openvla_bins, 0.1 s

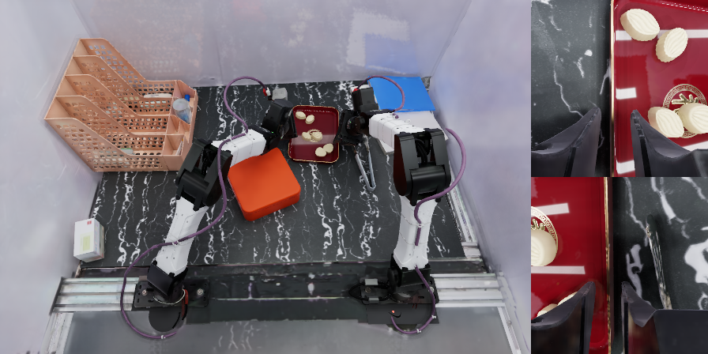R 249 -125 1138, -18 -3 98, 96 23 19, 21. L 81 -166 1155, 29 -40 87, 93 -8 -35, 26. Camera 954, -3 -51 -86

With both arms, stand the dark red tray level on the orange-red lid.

128 128 128 128 128 128 55 128 128 128 128 128 128 72
